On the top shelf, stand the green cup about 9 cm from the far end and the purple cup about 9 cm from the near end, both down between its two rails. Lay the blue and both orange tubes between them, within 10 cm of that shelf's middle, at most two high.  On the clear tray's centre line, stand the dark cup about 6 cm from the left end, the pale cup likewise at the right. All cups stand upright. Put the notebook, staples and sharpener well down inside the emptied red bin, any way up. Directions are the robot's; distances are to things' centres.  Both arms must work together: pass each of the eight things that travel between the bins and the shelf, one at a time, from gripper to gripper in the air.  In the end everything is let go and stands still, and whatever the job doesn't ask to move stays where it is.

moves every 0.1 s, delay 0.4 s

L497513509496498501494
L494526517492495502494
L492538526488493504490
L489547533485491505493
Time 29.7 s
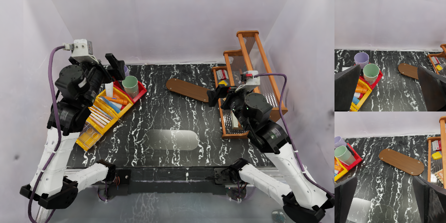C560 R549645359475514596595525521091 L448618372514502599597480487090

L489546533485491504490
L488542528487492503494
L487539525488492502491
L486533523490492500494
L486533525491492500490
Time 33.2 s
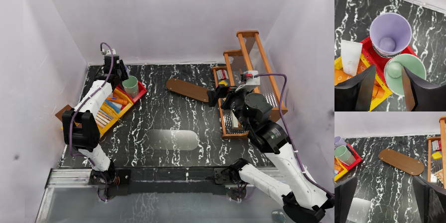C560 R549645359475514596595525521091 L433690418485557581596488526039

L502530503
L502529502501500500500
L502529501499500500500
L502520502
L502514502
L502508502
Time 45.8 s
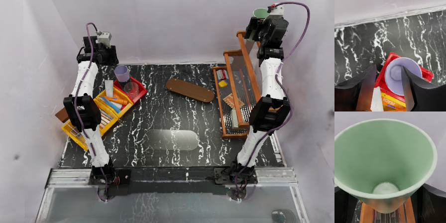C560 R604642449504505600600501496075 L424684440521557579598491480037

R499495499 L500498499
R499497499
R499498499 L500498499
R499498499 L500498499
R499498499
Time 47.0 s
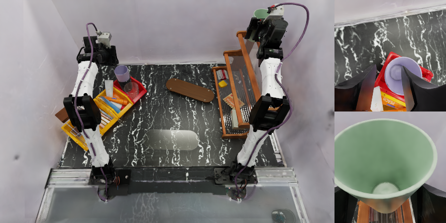C560 R606643450507505600600500493075 L424684440521558579598491480037

L500502501
L500502501
L500502501
R499505498501500500490 L499511503502500500500
R498510497503501500490 L498519505504500500500
R498518497 L498529504503500500500
R498521495 L497528505504500500500
R497515495502500500490 L498522505504500500500
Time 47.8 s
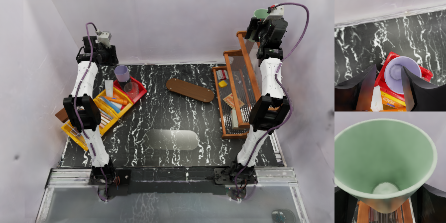C560 R606643450507505600600500493075 L424683439521557579598491480037

R496511494502500500490 L499518504504500500500
R496501494 L500505504504501500500
R497501495 L500496505505501500500
R497501496 L500490505505501500500
R497501496 L500491505504501500500
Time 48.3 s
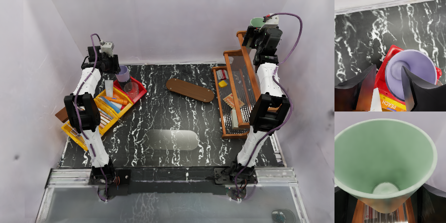C560 R606654450507507600600500493075 L424699438521560577598490481037

R497501496 L500492503503501500500
R497501496 L501493502
R497501496 L501493502
R497501497 L501494502
R498501498 L500496502
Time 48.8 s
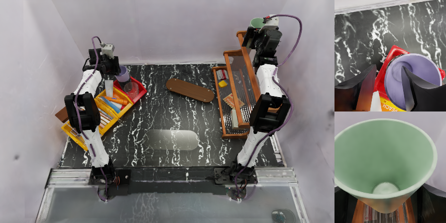C560 R606654450507505600600500493075 L424701438521559578598491481037

L500498501
hold
hold
R500501500500500500516 L500499501501500500462
R500501500500500500516 L500499501501500500462
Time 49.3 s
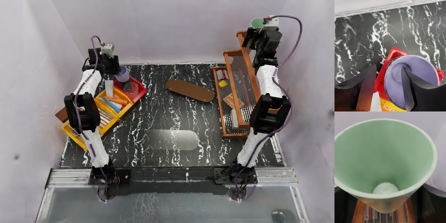C560 R606654449507505600600500493075 L424699439522558579598491480037

R500501500499500500515 L500500500500500500475
L500502500499500500492
R500503501 L500502500499500500492
R500503501 L500502500499500500492
R500503501
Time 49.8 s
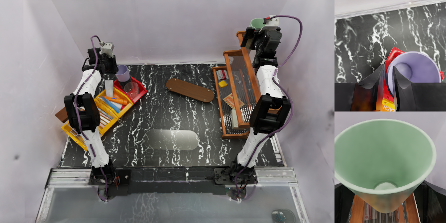C560 R606654448507504600600500493089 L424699439522557579598491480008

R498500486 L501490495497500500493
R496496471499499500500 L501478490494500499493
R492492452499497499500 L501458491495499499493
R488482441501495498500 L502442493496498499493
R470480443502488494500 L519446489497499498493
R453487450502481491500 L537459483494500497493
R441500464500476490500 L550487478491501496493
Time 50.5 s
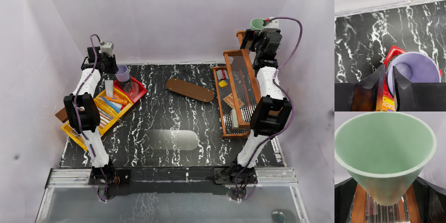C560 R605655444507507600600500492090 L424695438522558578597490480008

R437513476498474490500 L558497476490503497492
R438519484498474492500 L556498477492503498493
R443520485498475493500 L548492477494502499493
R445518483499476494500 L543487478497501500493
R444512481501476495500 L540485480498501500493
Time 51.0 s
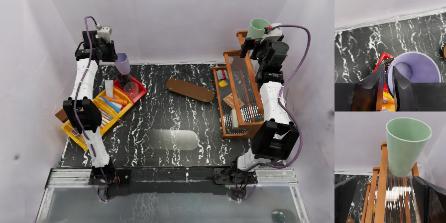C560 R593644422495501600600494505090 L432674436525556579597490477008

R443511478501475497500 L541484480500501500493
R444512478501475498500 L546485479500503501493
R448515478500476500500 L547487478500503501493
R450518479498476501500 L547489478499503501493
R449522478497476502500 L543491479500503501493
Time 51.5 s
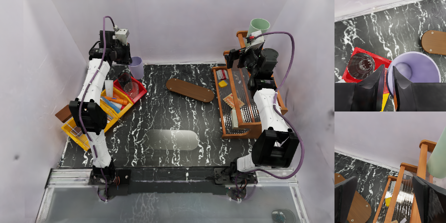C560 R573649415468504595594489532090 L451673429531561573595488470008

R448524476496475503500 L540490481500502500493
R451525476496476503500 L542489480501502500493
R454524477496478503500 L545489478502502500493
R455524478497479502500 L545488478503503500493
R453526478497479502500 L544486479503503499493
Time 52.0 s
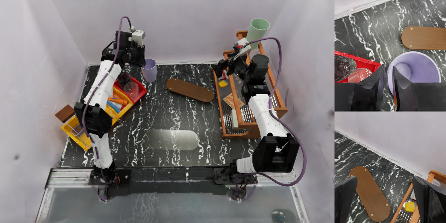C560 R555653407445504583583489555090 L470671422537561570592489462008

R452526480498480502500 L544486479504503499493
R453526483498482502500 L548487479504503498493
R451530487497485503500 L543488482504502498493
R448535491496488504500 L539488484504502498493
R453539493493490503500 L523488493504500498493
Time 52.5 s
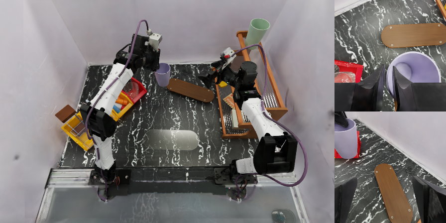C560 R539661399427505568567493574090 L488669413543561567588490453008

R461537496493493502500 L511491500504498498493
R479525501495497501500 L502494505503496498493
R490518503496499501500 L501495506502496498493
R496515504496500500500 L501495505502496498493
R497516504496500500500 L501496504502496499493
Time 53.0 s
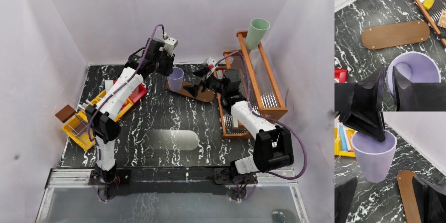C560 R520669392415504553553496585090 L503667405549560563583490445008

R497517504495500499500 L501496504502497499493
R497517504495499499500 L502497503
R497517503495499499500 L503498501
R498513501497499500500 L503498500
R499506499 L502499500
